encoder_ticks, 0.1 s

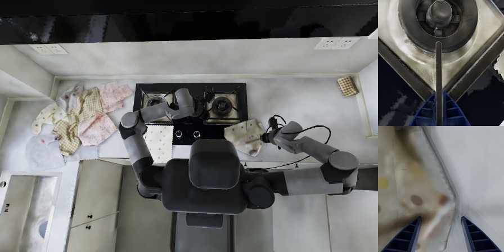R joints 54 -114 -30 -129 102 -42 134, 266 -375 23, 19 1 -98, 1 -100 -1, 47. L joints -78 48 -61 -103 -97 -70 -119, 392 -15 102, 12 -40 -91, -68 -70 21, 5. Camera 0 4 1196, 28 7 -96, 3 -100 -7
2666,756,1711,585,3211,1568,3571,47,1155,2589,1350,880,940,1250,696,5

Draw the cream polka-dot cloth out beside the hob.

2664,776,1713,599,3202,1565,3536,48,1155,2589,1350,880,940,1250,696,0
